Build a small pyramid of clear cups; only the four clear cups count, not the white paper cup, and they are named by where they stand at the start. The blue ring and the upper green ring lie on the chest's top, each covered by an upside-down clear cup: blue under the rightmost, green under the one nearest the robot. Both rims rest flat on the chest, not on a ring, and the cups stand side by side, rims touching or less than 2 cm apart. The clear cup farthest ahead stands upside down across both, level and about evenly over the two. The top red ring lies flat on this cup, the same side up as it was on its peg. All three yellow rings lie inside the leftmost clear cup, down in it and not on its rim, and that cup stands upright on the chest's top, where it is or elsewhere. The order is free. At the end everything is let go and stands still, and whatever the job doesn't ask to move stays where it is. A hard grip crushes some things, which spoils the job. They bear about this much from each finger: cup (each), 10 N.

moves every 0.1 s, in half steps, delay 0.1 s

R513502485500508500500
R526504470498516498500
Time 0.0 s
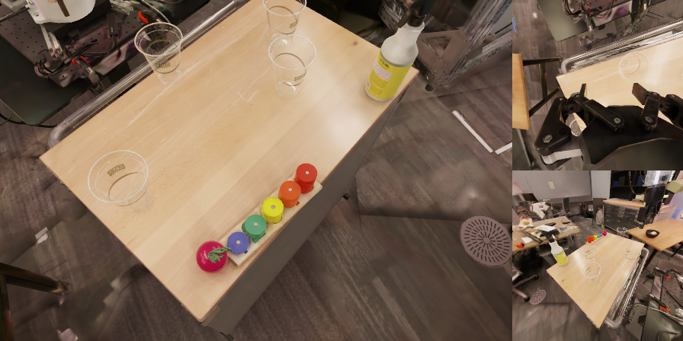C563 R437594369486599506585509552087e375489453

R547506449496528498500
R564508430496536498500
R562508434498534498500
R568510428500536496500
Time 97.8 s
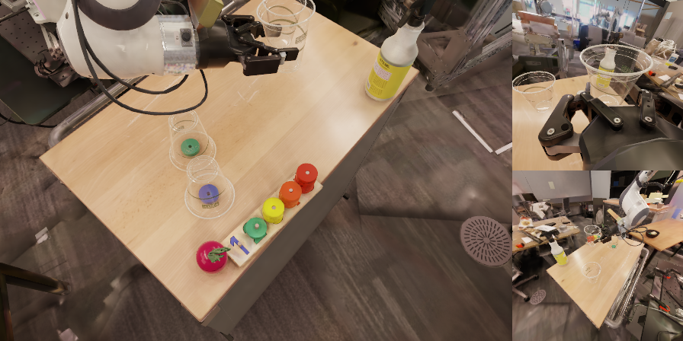C563 R516604367593521530534483408072e406503413

R452382465477494485500
R458396469479494487500
R471434482441488478500
R484466493404482466500
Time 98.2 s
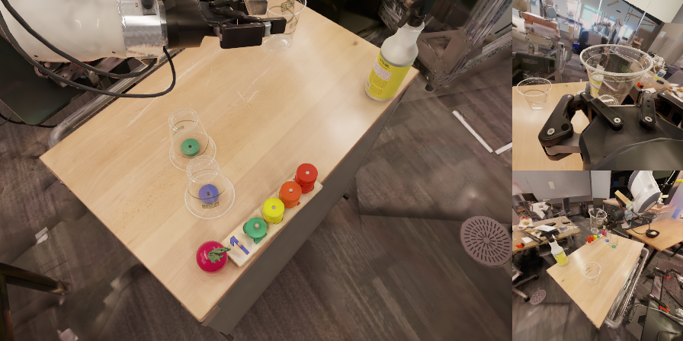C563 R509586360593518531535468412072e399498418

R494490500377476457500
R498502504402480466500
R498504500394480464500
R498502496379478459500
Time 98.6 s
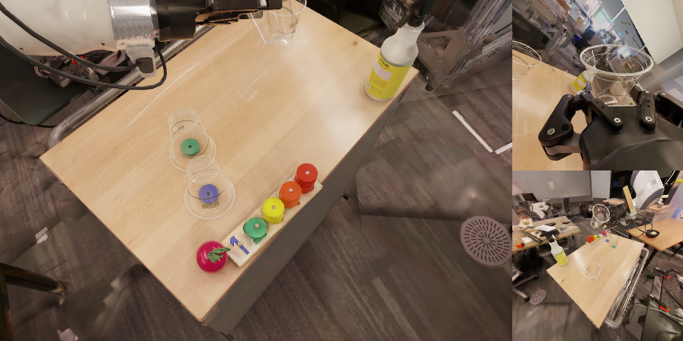C563 R508583360593518531533426442072e398497420

R500502496361474454500
R500502496359474453500
R500502494392480463500
R500500494390480463500
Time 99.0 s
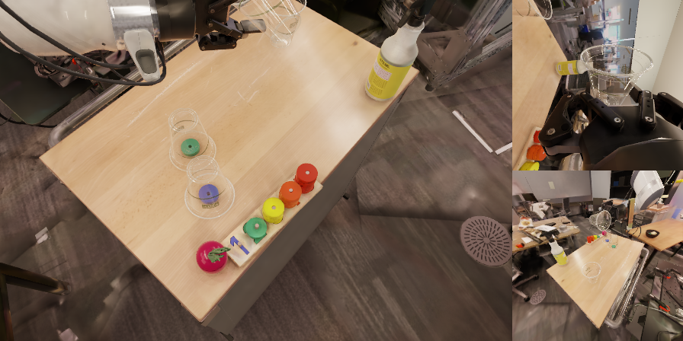C563 R508583361593518531518402502072e398497420

R500502494377476459500
R500502494361474454500
R502500494357472453500
R502500494392480463500
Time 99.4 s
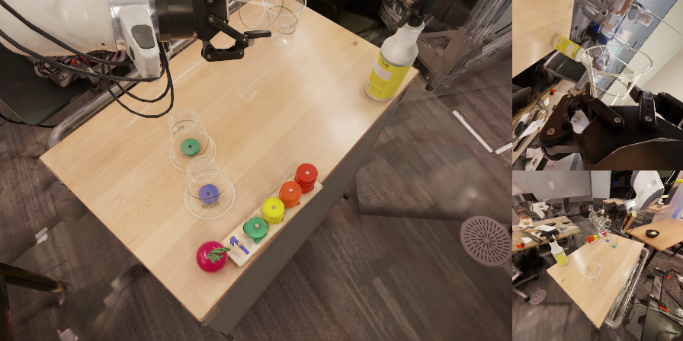C563 R508583361593518531496419559072e398497420

R504498494390478463500
R484506471418486463500
R465514448440492464500
R465516444466498470500
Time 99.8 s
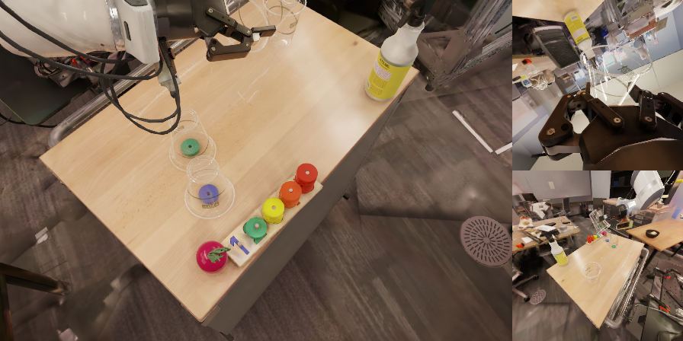C563 R507583360594516531478458588072e397497419

R458526430476500469500
R459528424480500467500
R459528414480502465500
R476522427482502473500
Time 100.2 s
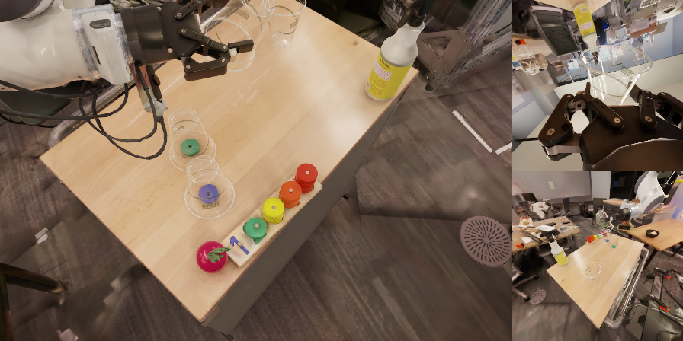C563 R498586353595507530473470591072e397500412

R475524423482502471500
R473522421482502469500
R465524412480502465500
R471524424484502471500
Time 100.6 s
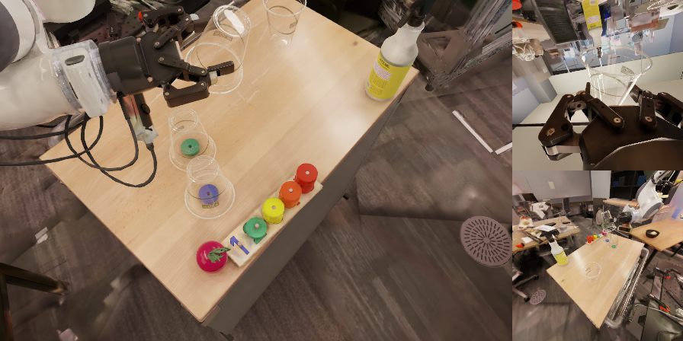C563 R491588345595496530470478593072e397506403

R467528420482504469500
R469530422482502469500
R469528422482502469500
R476526431484502473500
